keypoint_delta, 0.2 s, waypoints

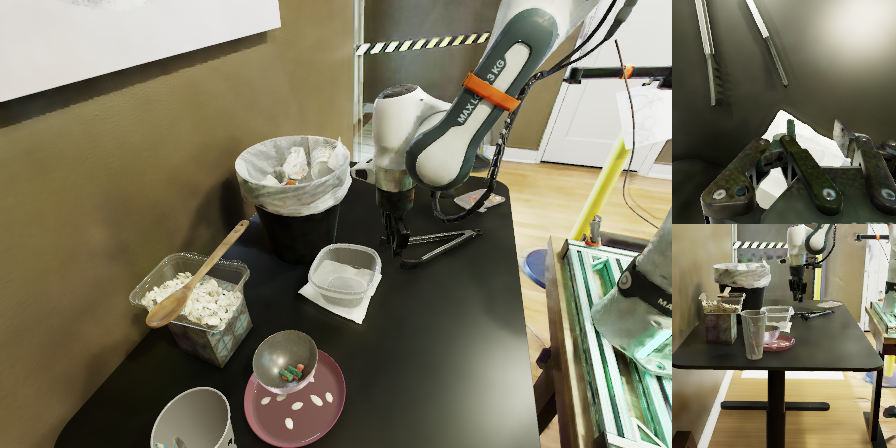R 114 511 588, 4 100 -1, 14 -2 -99, 45. Camera 642, -2 60 80, 100 4 0

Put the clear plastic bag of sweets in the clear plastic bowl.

R527499535501499500484501507
